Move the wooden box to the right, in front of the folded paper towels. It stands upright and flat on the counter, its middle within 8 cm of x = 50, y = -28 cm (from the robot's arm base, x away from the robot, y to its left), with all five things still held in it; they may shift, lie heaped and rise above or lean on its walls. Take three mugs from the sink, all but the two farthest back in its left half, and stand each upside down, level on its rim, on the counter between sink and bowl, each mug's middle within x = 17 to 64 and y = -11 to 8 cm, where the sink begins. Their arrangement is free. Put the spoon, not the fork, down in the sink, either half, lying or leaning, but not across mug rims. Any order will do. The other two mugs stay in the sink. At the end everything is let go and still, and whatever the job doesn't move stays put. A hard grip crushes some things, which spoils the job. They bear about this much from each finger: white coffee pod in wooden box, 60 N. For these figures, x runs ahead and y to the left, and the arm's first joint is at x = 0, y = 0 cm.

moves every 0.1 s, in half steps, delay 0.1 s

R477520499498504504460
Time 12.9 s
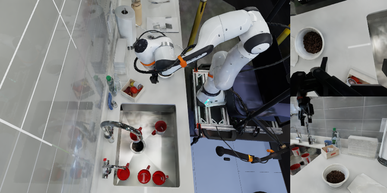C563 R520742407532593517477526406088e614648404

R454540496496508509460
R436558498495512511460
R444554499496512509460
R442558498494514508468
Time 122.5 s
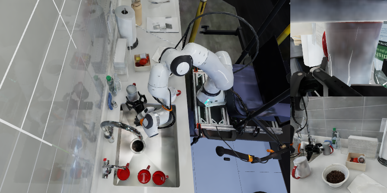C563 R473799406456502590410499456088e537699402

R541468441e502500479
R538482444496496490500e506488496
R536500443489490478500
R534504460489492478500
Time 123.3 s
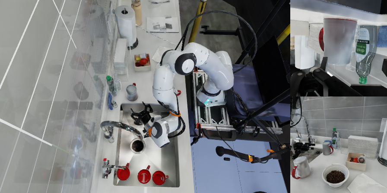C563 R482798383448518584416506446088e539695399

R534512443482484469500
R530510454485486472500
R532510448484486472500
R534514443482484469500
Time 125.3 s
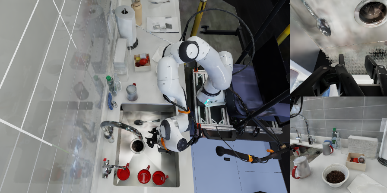C563 R502809331453581536458515411038e541690408

R531526420484490470500
R523522438488494476500
R524522436488494476500e483536489
R529524430487492473500e482538486
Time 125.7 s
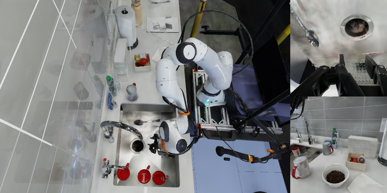C563 R506811321459587527466512407038e539693407

R531524418484490470500
R522520440490494477500
R522522436489494474500
R527524429487492473500
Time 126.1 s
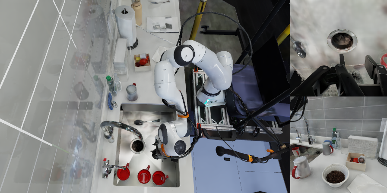C563 R510813310467593518473509404038e538697406

R532526416484490470500
R523524438491494475500
R524526436489494474500e484548476
R526526431488492471500e485550474
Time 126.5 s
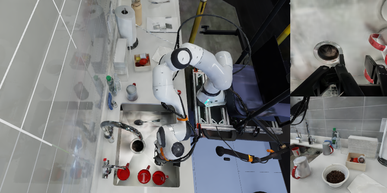C563 R514814300476597509481504402038e536702404

R526526426488492471500
R519526438492494477500
R516526446491494479500
R514526454493494480500
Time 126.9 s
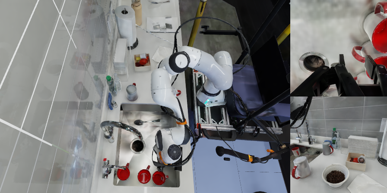C563 R518815289485599501487499401038e534707401

R513524462493496480500
R511522468495498481500
R509520473496498483500
R508518475498500484500
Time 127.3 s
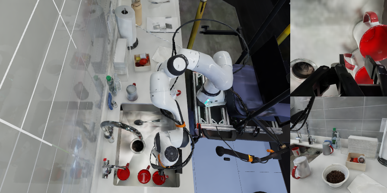C563 R520817284492600496491495401038e533711399

R508518480497500486500
R508516480499500487500
R508516481499500487500
R506516485501500487500
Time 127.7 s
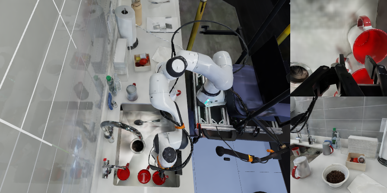C563 R521818280495600493493493401038e533714398

R504516491500502489500
R504516495501502492500
R503514499501502492500
R502514501503504493500
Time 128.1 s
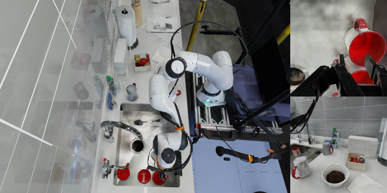C563 R521818278497600492494492401038e533715397

R501512503503504493500
R501512503503504493500
R500512504502502494500
R500510504
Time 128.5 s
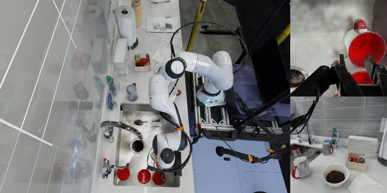C563 R522818278499600492493492401038e533716397

R500508504
R500504504
R500500504
hold
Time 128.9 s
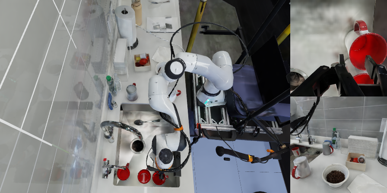C563 R522820278501600492492492401038e532718397

hold
R498498504
R497498503
R497498501
R497498501
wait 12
R497530497
R494560493
